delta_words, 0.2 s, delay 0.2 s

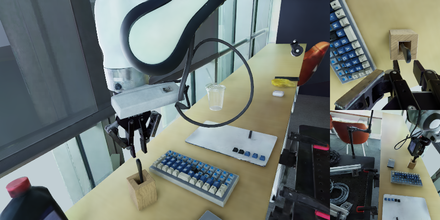R -93 292 419, -2 100 1, -85 -1 -53, 28. Camera 450, -4 41 91, 100 9 0

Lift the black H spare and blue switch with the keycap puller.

R left 2 down 1 near 9 ccw 1 tipright 1
